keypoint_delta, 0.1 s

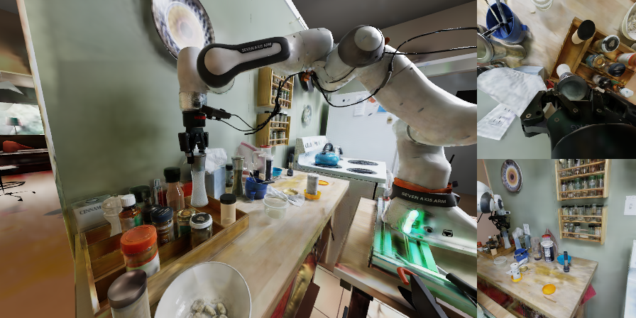R -147 109 527, 2 100 -1, -32 0 -95, 64. Camera 316, 0 19 98, 100 -1 0

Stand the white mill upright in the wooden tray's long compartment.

R501512501484500462509500538
